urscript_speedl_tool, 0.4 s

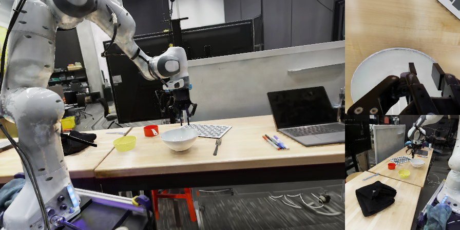R 28 261 928, 0 100 -2, 100 0 1, 30. Camera 367, -3 23 97, 99 12 0

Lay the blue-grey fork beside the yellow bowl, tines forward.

speedl(in_tool([0.077, -0.091, -0.001, 0.00, 0.00, -0.29]), a=5)
rq_move(169)
